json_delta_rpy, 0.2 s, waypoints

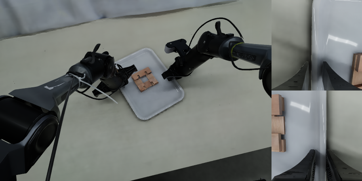R 417 -160 16, 10 33 -94, 37 -89 -27, 13. L 402 37 18, 16 -19 -97, 38 -89 24, 13. Camera 78 21 653, 42 -6 -90, -13 -99 0

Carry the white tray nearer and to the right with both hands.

{"right": {"position": {"x": -5.7, "y": -3.7, "z": 16.6}, "rotation": {"roll": -0.3, "pitch": -0.3, "yaw": 0.6}, "grip": 0.00}, "left": {"position": {"x": -5.5, "y": -3.4, "z": 16.8}, "rotation": {"roll": 0.1, "pitch": -0.3, "yaw": -0.3}, "grip": 0.00}}
